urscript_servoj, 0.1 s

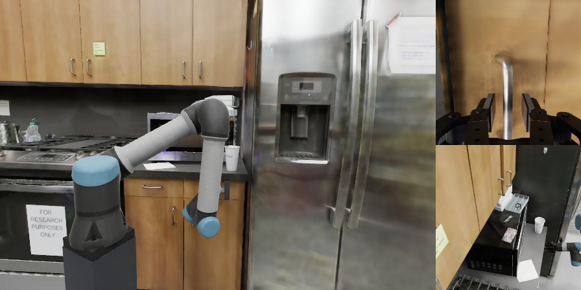R joints -222 -29 124 -232 -31 51, 602 -72 -95, 85 39 -35, -32 -15 -94, 28. Camera -367 -577 300, 88 45 -13, 46 -89 3
servoj([-3.8671, -0.5112, 2.1681, -4.0505, -0.5371, 0.8978])
rq_move(172)

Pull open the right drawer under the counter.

servoj([-3.8544, -0.5065, 2.1574, -4.0570, -0.5440, 0.9106])
